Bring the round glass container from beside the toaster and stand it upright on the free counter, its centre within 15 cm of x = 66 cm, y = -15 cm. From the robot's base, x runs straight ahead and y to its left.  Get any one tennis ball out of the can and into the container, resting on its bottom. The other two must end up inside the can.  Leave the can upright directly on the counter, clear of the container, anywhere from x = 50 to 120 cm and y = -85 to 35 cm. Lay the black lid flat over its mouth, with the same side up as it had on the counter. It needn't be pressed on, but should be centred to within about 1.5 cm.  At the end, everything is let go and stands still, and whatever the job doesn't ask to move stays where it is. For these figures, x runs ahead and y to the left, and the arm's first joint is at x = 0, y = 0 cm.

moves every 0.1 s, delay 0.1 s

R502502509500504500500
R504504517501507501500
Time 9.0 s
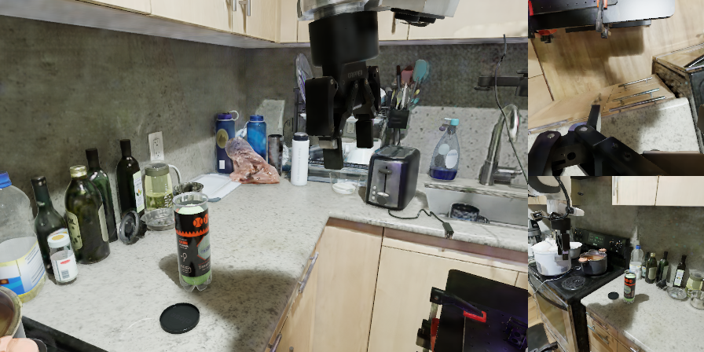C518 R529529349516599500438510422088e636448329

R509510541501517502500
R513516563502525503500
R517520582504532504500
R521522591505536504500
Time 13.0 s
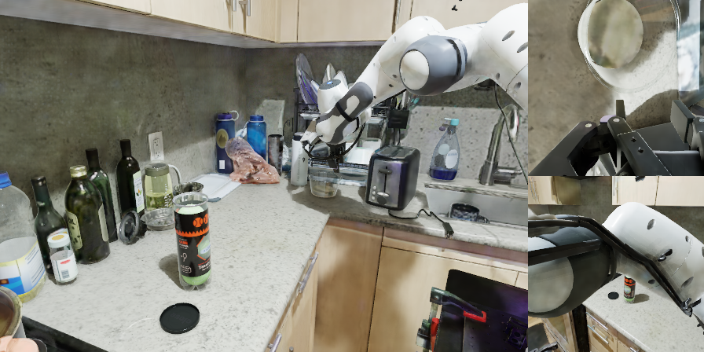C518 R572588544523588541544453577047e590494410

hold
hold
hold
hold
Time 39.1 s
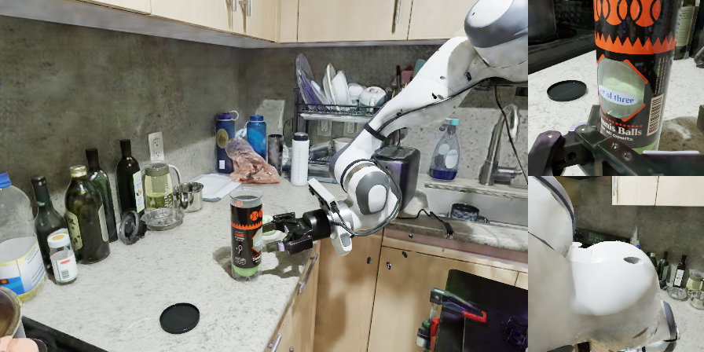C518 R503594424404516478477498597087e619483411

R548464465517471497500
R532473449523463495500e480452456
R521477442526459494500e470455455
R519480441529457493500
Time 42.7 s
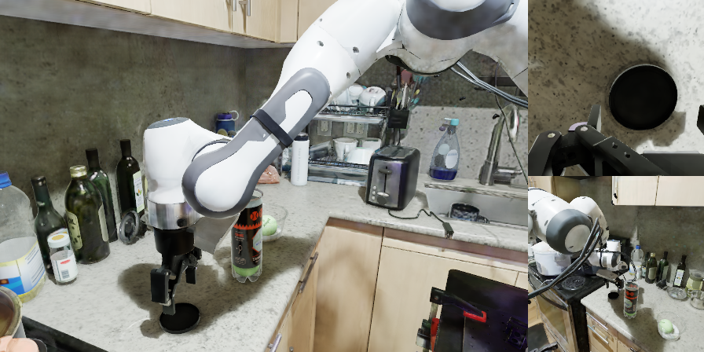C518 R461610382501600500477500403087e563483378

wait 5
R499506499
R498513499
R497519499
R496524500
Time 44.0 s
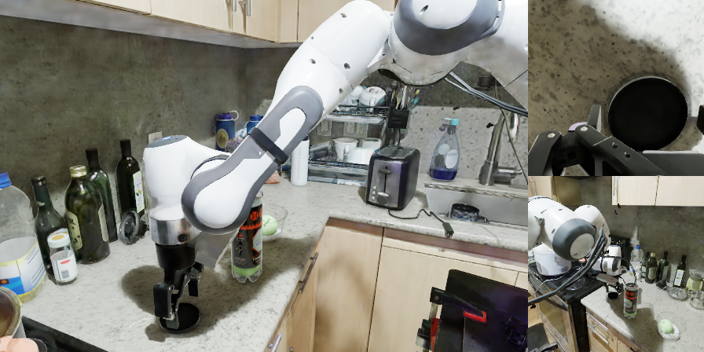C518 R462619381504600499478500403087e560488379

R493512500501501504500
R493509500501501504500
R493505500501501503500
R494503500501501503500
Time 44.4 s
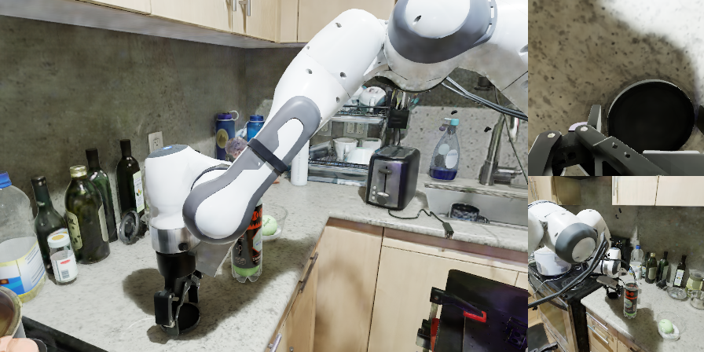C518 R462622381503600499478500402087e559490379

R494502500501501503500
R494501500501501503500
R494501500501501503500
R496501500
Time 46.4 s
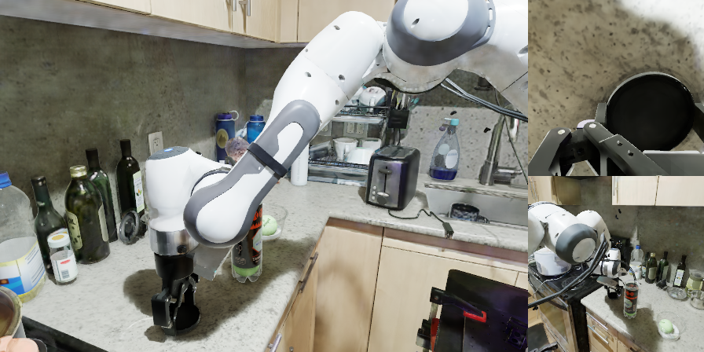C518 R460622382500600500477500403077e559490379

R503448502
R507423504
R514403507
R521393509499500497490
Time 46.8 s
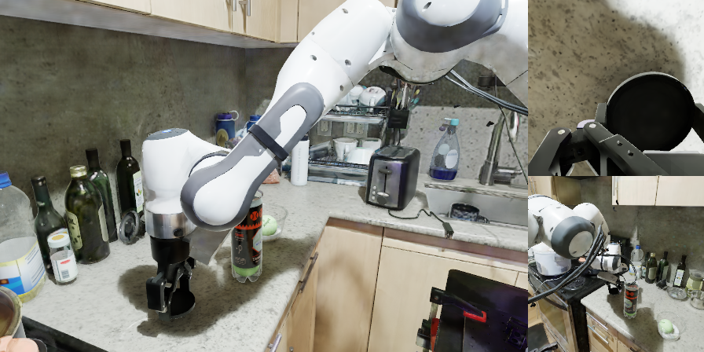C518 R457607383498600501476501403077e564483377

R526391510498499496490
R529393509498498496490
R535402516497500496490
R540409523497502497490
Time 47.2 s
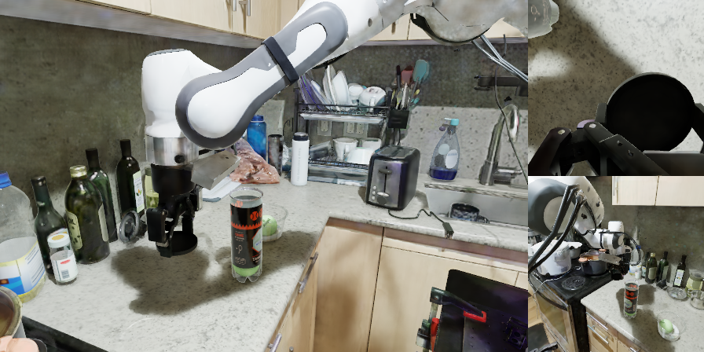C518 R461575389498600502474502403077e575469374

R552431537497507497490
R561450548497511498490
R567477555497514498490
R569495557496515498490
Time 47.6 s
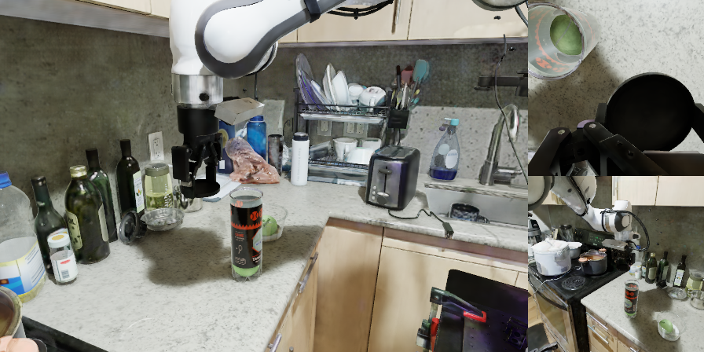C518 R474557405499600503463502407077e586460371

R557504544496512498490
R543505531497509500490
R523501512497505501490
R510497499
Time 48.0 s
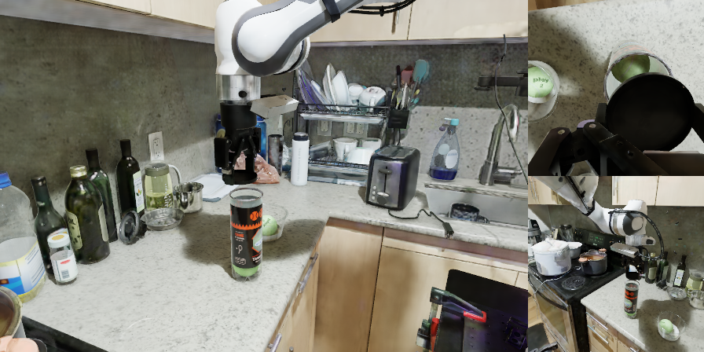C518 R490560420502600502450502413077e592457371

R503494492
R500493491498498502490
R500494492498498502490
R499494492498498502490
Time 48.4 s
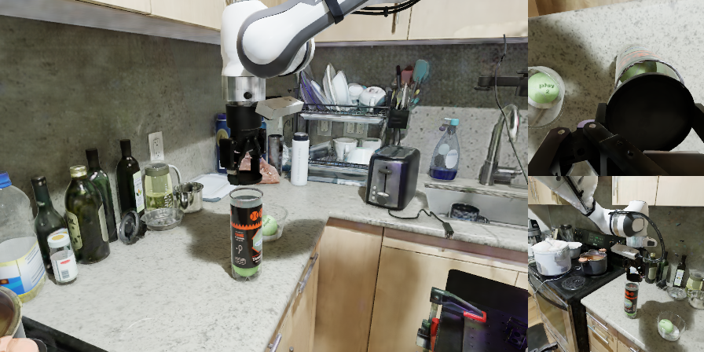C518 R491560420502600501450502413077e593456370

R500495493
R500496496
R500498498
hold
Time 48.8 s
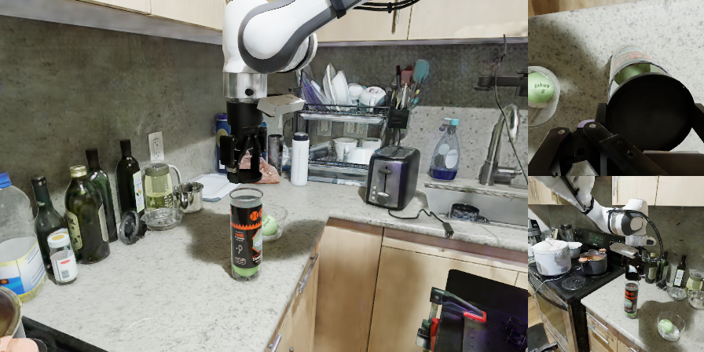C518 R491559418500600500451500413077e594455369

hold
hold
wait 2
R500507502
R501514502
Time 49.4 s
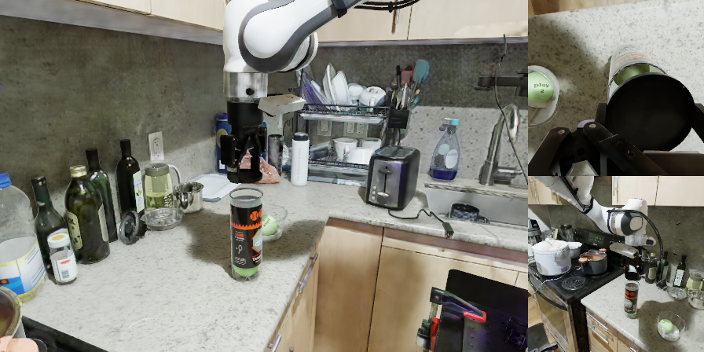C518 R491559418500600500451500413077e594455369

R502520502
R501525502
R499523503
R498521504
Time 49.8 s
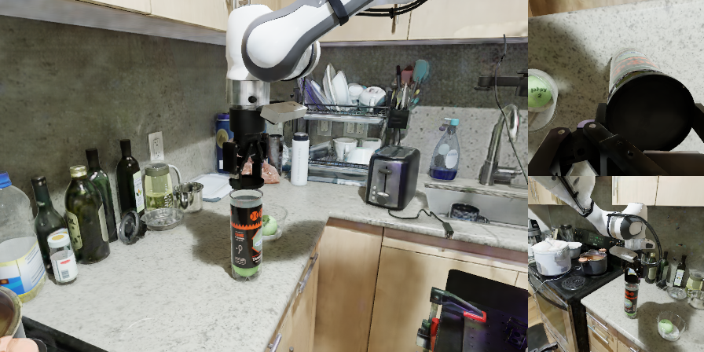C518 R492564418500600499451499413077e594456370

R498517505
R498514505
R498510506
R498507506
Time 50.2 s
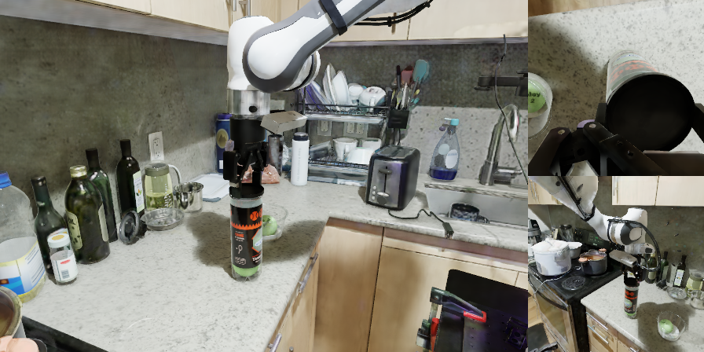C518 R492567417499600498451498413077e594456371

R498505506502500498514
R499504507502500498510
R499504506502500498510
R498503505502501499506
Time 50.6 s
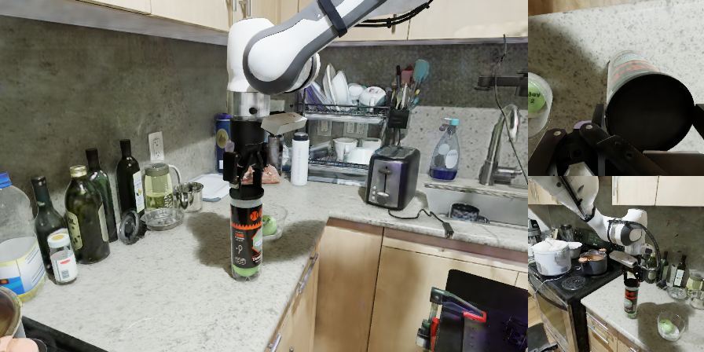C518 R492568418500600499452499412088e593457371

R497493504
R496482503
R506465497
R517452490
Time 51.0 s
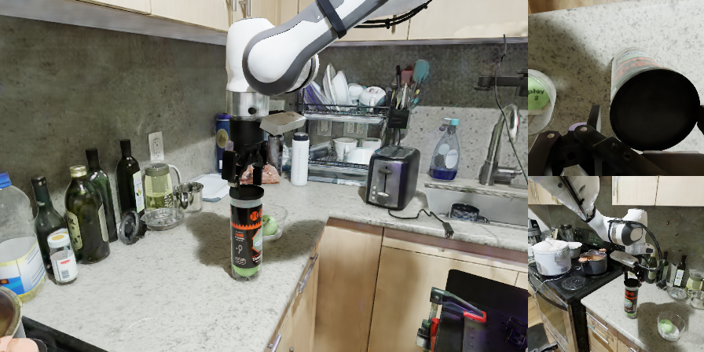C518 R491566419499600501451500413088e594456370

R526451483
R531455479
R527470481
R523485484498499498500
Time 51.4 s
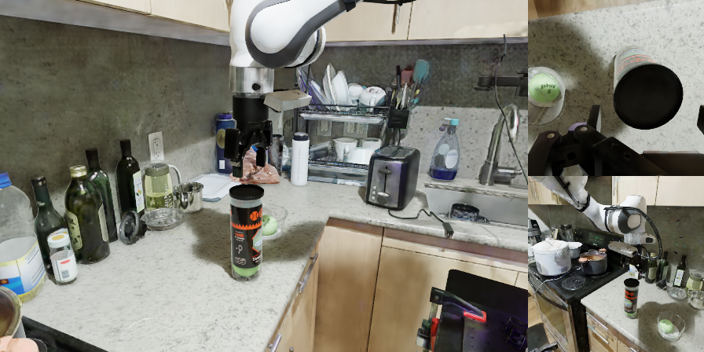C518 R494554418499600502450501413088e597453365

R518495487497498498500
R514499488496498498500
R511499489496499499500
R510497490497499499500
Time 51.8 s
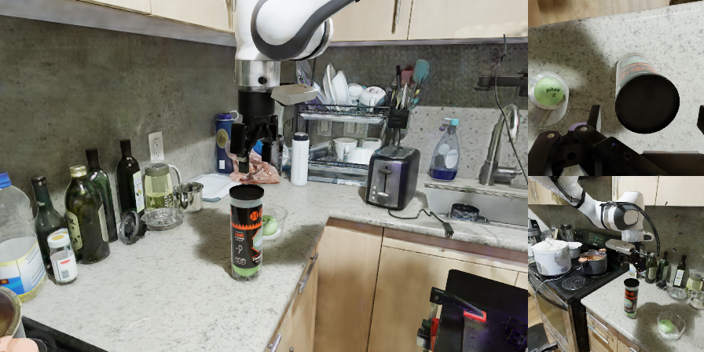C518 R497553416500600502451501413088e599451362

R508496492
R506495494
R504496496
R502498498
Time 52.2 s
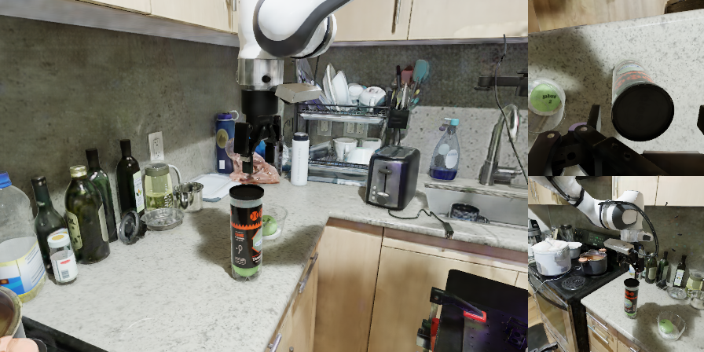C518 R499552414500600500451500413088e600451361

hold
hold
R498502501
R498501501
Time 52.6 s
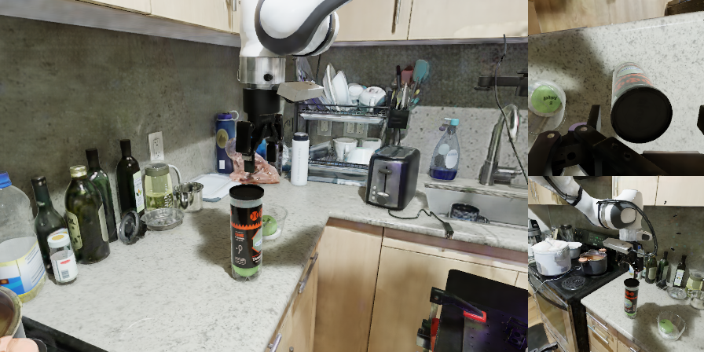C518 R499552414501600500451501413088e601450360

R498501501
R498501501
R498501501
R497501501
R497501501
R497501501
R497501501
R497501501
R497501501
R497500501
R497500501
R497499501
R498499501
R498499501
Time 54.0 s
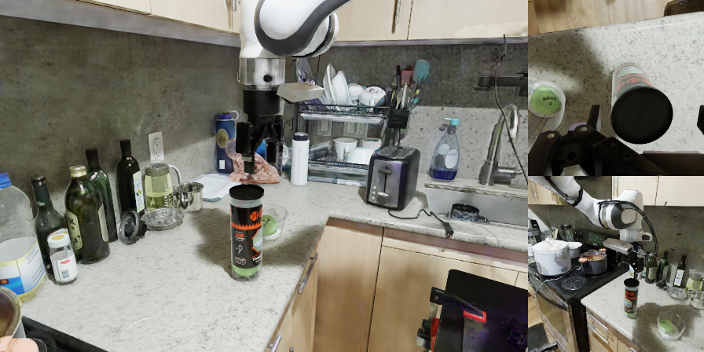C518 R499552414501600500451500413088e601450360

hold
hold
hold
hold
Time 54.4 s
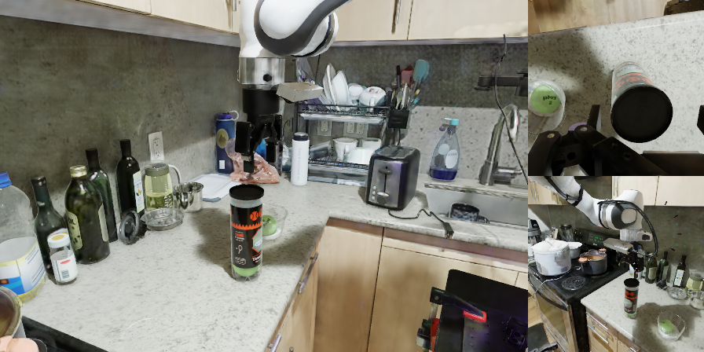C518 R499552414500600500451500413088e601451360

done
